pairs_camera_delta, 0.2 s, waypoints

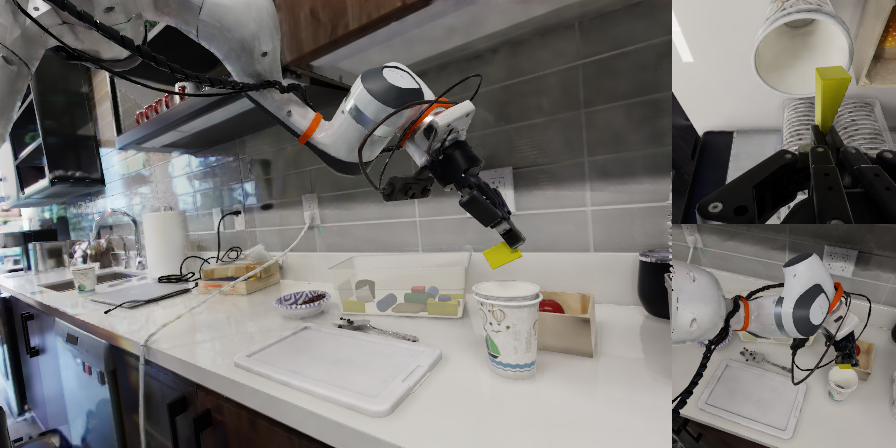R 259 20 491, 49 82 -31, 64 -9 76, 5. Camera 268, -11 -99 -5

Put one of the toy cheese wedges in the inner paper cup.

position x=-5 y=+5 z=-6 rotation rx=-0.1 ry=-1.4 rz=-1.0 grip=-5
